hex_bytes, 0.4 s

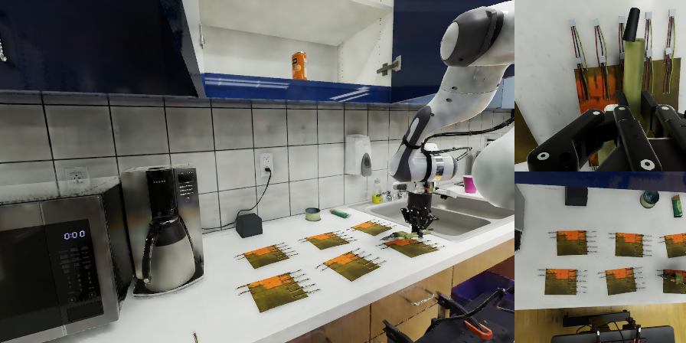R 603 376 768, -1 100 -1, 22 0 -98, 18. Camera 424, -1 13 99, 100 5 0

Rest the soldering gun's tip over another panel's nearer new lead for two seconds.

52A8858098008047F6FF9
